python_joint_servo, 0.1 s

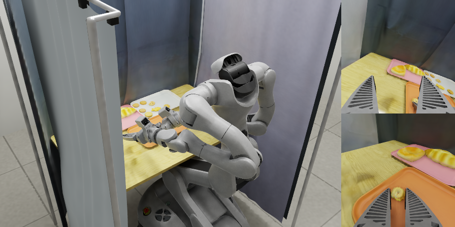R joints -81 -14 -33 -132 -2 -59 13, 439 118 20, 57 59 -57, 72 -70 0, 38. L joints 140 -18 -10 -168 -17 31 -11, 360 264 184, 94 1 -34, 12 -94 31, 119. Camera -851 1013 1235, 64 -53 -56, -64 -77 0
right.servo_j([-1.417, -0.251, -0.577, -2.304, -0.028, -1.025, 0.223])
right.gripper.move(0.038)
left.servo_j([2.449, -0.307, -0.172, -2.939, -0.301, 0.545, -0.199])
left.gripper.move(0.119)

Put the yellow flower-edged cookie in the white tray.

right.servo_j([-1.420, -0.255, -0.576, -2.302, -0.027, -1.020, 0.223])
right.gripper.move(0.033)
